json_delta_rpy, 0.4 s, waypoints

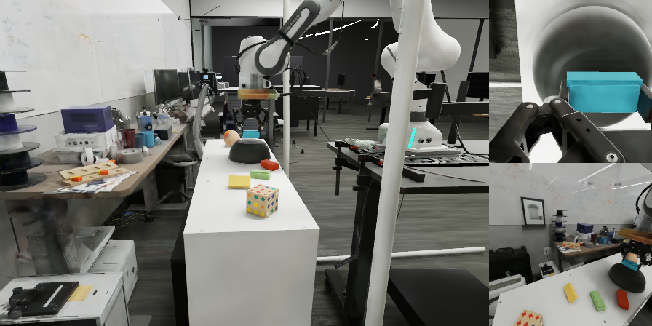R 594 -19 101, 0 0 -100, 100 8 0, 64. Camera 641 1076 321, -2 -95 -30, -100 2 1

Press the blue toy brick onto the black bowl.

{"arm": {"position": {"x": 3.5, "y": -10.2, "z": -10.4}, "rotation": {"roll": -0.3, "pitch": -0.3, "yaw": -4.5}, "grip": 0.27}}
